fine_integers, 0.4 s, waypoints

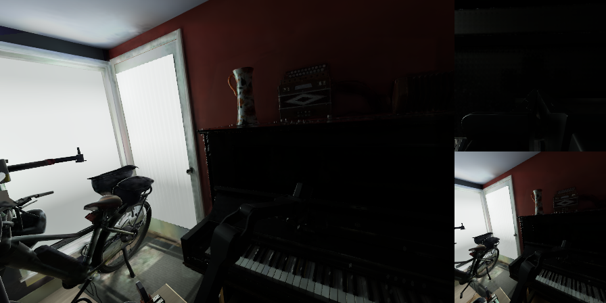R 611 -62 158, 79 15 -60, 17 -98 -1, 0. Camera -120 -323 630, 73 66 -20, 65 -75 -10
61058,-6172,15832,-27189,-2288,-13667,0

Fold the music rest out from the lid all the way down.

58552,-6597,14838,-27274,-2297,-13450,0
